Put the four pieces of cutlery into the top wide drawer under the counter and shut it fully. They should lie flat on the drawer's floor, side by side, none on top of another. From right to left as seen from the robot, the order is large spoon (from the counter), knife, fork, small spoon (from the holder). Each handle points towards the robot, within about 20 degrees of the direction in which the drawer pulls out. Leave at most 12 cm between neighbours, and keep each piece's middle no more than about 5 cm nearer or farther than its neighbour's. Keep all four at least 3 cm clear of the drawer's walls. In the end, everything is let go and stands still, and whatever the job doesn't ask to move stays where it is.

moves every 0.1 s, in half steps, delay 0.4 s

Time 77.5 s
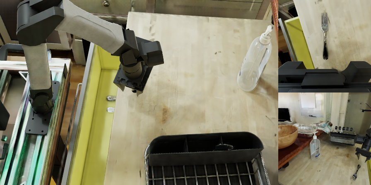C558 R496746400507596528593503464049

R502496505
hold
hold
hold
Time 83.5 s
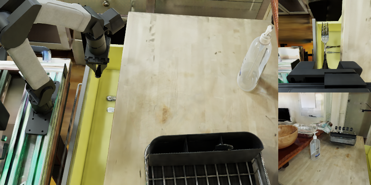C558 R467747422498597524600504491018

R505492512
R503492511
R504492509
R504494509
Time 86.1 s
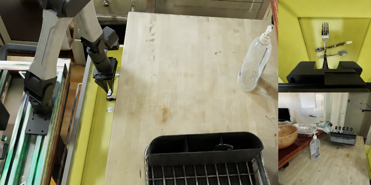C558 R475785425527596492595472484018

R508532477501554469490
R500530479505554473490
R493532480508554477490
R486530483512554482490
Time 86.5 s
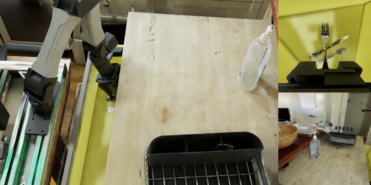C558 R478794425540590482583457466018

R480532487513554484490
R478530499518552487490
R476530507521550491490
R473528520523548494490
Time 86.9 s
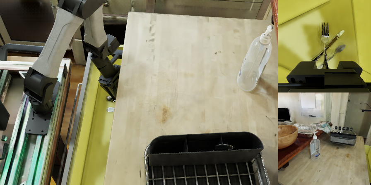C558 R479798426545587477566451443018

R472530530528546499490
R472530535530544503490
R469528531530544503490
R471526525528546504490
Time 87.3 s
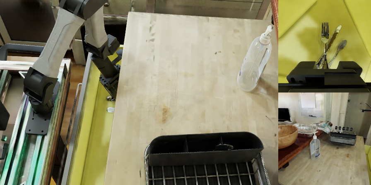C558 R478801430545587478546457423018

R472524523528548504490
R479522518526548503490
R484520512524550502490
R495518504522548498490
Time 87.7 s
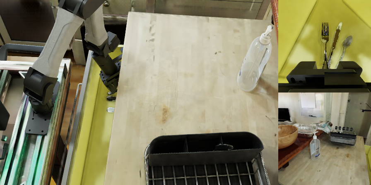C558 R476803439542590485528472408018

R503516499520548497490
R509518484514536494490
R513520471508524493490
R509520462500514496490
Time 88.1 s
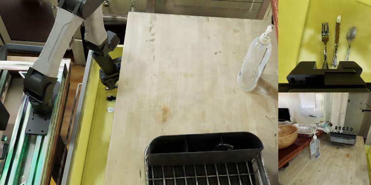C558 R474805445539592490507487401018

R501520464495508497490
R497518469494504499521
R493518467491504500521
R492518464491504500520
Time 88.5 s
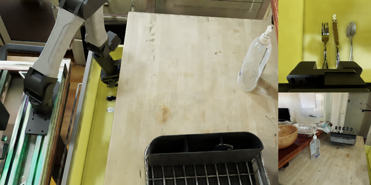C558 R475805447541591494492497400018

R491518461490504501500
R490516463490502501500
R496510473493502501500
R501502489
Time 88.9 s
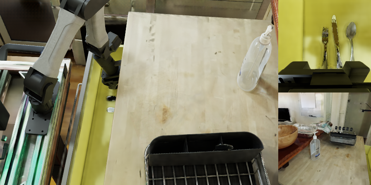C558 R477805447542591495489500401038

R489492499499500506500
R472484501501500514500
R466480504501500519500
R465476511506500519500
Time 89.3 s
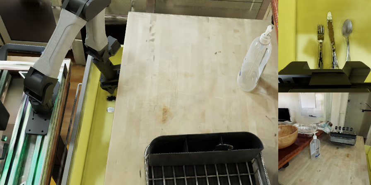C558 R475808443541591491488495401039

R478476520507500513500
R486478522509500509500
R491482520508498507500
R494484520506498506500
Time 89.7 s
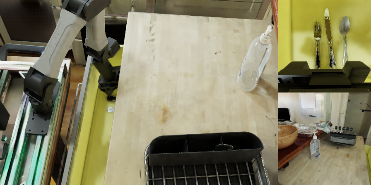C558 R473808441538592489488493401039

R496484520507498504500
R496484520507498504500
R498486520506498501500
R500490513
